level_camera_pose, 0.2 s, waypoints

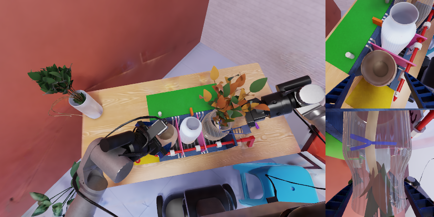R 215 636 196, -88 45 -15, 16 -1 -99, 96. L -42 649 138, 46 79 39, 64 1 -77, 101. Camera 895, -5 93 37, 100 5 0
R554659299412545485516499401096 L489662284546579539564501423101

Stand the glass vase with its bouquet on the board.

R554663299412545485516498401055 L489662284546579539564501423102
